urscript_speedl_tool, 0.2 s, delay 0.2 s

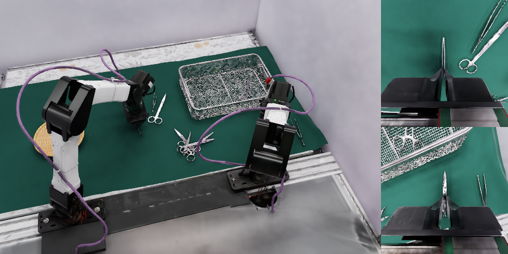R 279 975 785, 8 79 61, 99 -2 -11, 10. L -199 988 800, -13 90 41, 94 -1 33, 6. Camera 1008, 0 78 62, 100 0 0

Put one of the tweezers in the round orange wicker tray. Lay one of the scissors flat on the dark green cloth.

speedl(in_tool([-0.012, -0.002, 0.004, 0.00, -0.02, 0.01]), a=5) # right
rq_move(255) # right
speedl(in_tool([-0.003, -0.005, 0.006, 0.01, -0.01, 0.00]), a=5) # left
rq_move(255) # left
